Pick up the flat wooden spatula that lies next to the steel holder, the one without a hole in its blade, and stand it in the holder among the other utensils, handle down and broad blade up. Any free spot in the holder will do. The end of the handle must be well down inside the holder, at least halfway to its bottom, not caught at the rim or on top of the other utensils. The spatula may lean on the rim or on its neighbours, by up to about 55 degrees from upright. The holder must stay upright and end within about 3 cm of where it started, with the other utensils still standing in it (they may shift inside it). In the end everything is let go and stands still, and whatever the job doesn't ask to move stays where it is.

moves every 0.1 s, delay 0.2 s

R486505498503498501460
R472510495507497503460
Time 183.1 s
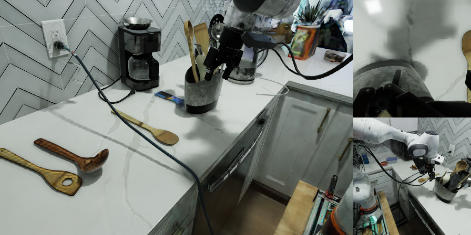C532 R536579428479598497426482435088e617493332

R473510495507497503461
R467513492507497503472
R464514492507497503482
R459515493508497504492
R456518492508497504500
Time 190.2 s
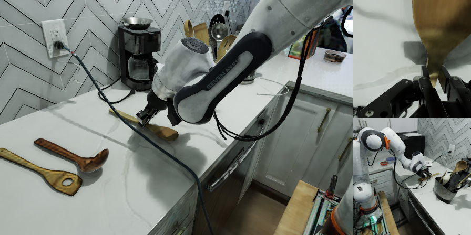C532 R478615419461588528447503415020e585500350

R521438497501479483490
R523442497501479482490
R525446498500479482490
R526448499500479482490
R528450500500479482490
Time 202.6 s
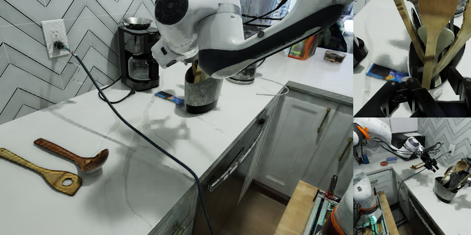C532 R519568441524557579595504469046e604493335

R504498495
R503498496
R502498498
hold
hold
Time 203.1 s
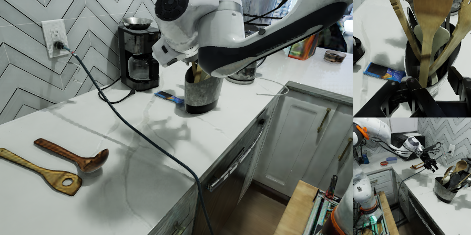C532 R520568440525558578594503467046e604493334

hold
hold
hold
hold
hold
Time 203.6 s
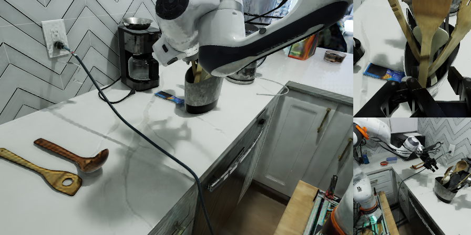C532 R520567440525558578594503467046e604493334

hold
hold
hold
hold
hold
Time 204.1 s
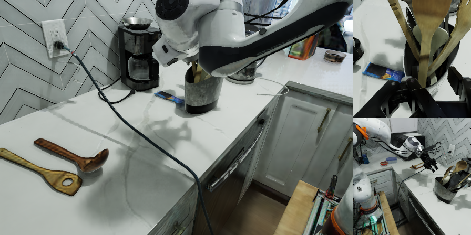C532 R520568440525558577594503467046e604493334

hold
hold
hold
hold
hold
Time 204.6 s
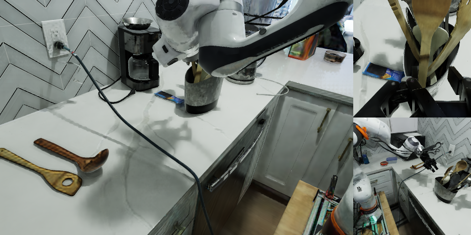C532 R520568440525558577594503467046e604493334

done
